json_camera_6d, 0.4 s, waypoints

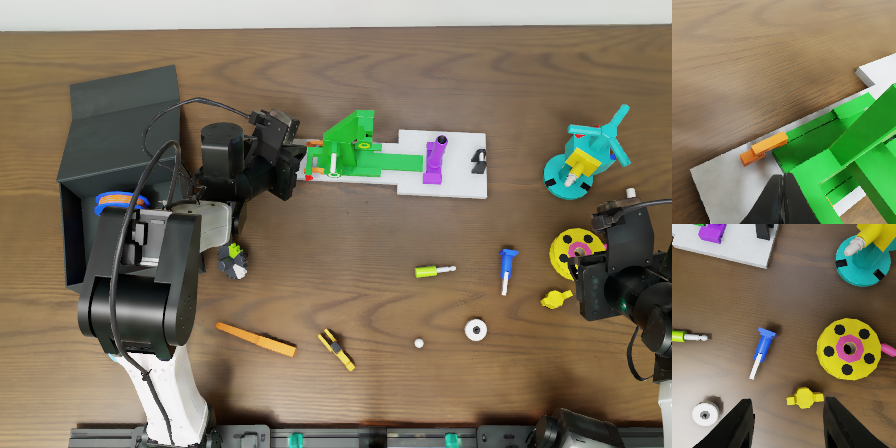R 321 49 723, -10 -26 96, 98 -19 5, 33. L -58 -121 944, 61 -44 66, 78 48 -40, 0. Camera 915, -2 -33 -94
{"right": {"position": [0.321, 0.049, 0.723], "rotation": [-0.167, -0.947, -0.274, 0.981, -0.188, 0.050], "gripper": 0.033}, "left": {"position": [-0.058, -0.121, 0.944], "rotation": [0.144, -0.759, -0.635, 0.779, 0.482, -0.400], "gripper": 0.000}}

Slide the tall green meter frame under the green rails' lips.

{"right": {"position": [0.321, 0.049, 0.723], "rotation": [-0.163, -0.948, -0.273, 0.982, -0.183, 0.049], "gripper": 0.034}, "left": {"position": [-0.045, -0.111, 0.946], "rotation": [0.140, -0.770, -0.622, 0.779, 0.473, -0.411], "gripper": 0.000}}
